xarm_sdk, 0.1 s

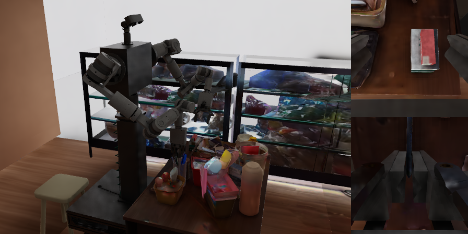R 276 -57 49, -1 0 -100, 100 1 -1, 6. L 332 245 182, -1 -54 -84, -100 1 0, 72. Camera 849 -1678 947, -32 88 -34, 94 34 0
right.set_servo_cartesian([276.1, -56.8, 49.0, -179.5, 0.2, 90.7])
right.set_gripper_position(67)
left.set_servo_cartesian([332.0, 245.3, 182.3, 179.7, -32.9, -90.2])
left.set_gripper_position(828)

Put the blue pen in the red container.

right.set_servo_cartesian([278.6, -73.6, 96.2, -180.0, 0.2, 87.7])
right.set_gripper_position(9)
left.set_servo_cartesian([332.0, 245.2, 182.1, 179.7, -32.9, -90.2])
left.set_gripper_position(850)
